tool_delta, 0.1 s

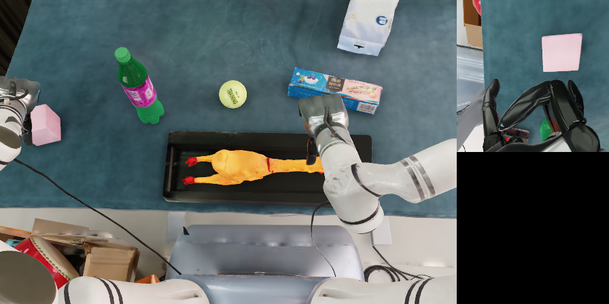R 100 733 382, -36 93 -3, -4 2 100, 105, tips -22 64 140, -28 158 141, -31 76 88, -43 83 71, -60 84 59. L -498 708 437, 3 100 -9, -14 9 99, 104, tips 31 65 137, 45 159 140, 41 79 87, 54 83 72, 65 80 56. Camera 835, -8 90 44, 100 9 0

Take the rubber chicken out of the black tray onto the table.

R560488520503500505495t500501500i500499500 L508522504508517496500
